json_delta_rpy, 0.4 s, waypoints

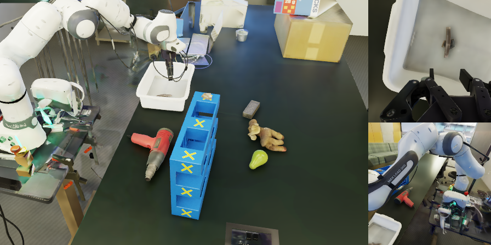R 508 536 153, 2 -1 -100, -30 95 -1, 51. Camera 804 -922 1062, -12 76 -64, 99 15 0

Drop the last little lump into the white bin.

{"arm": {"position": {"x": 70.6, "y": -142.4, "z": 92.0}, "rotation": {"roll": 1.0, "pitch": -1.4, "yaw": -1.2}, "grip": 0.76}}
